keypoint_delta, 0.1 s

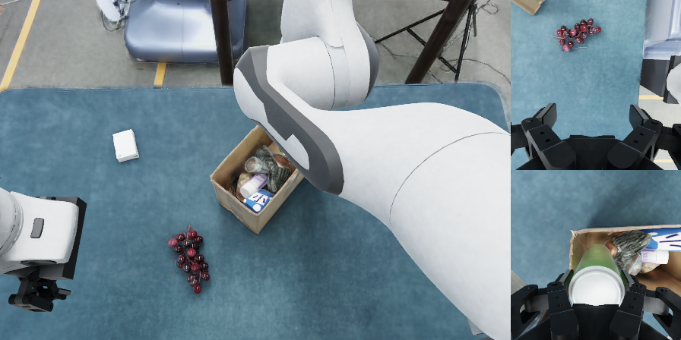R 80 654 391, 0 100 -1, -67 0 -74, 54. L -281 566 94, 2 100 -1, 1 -1 -100, 85. Camera 885, 0 92 39, 100 0 0

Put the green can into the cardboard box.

R499505500473500471527500531
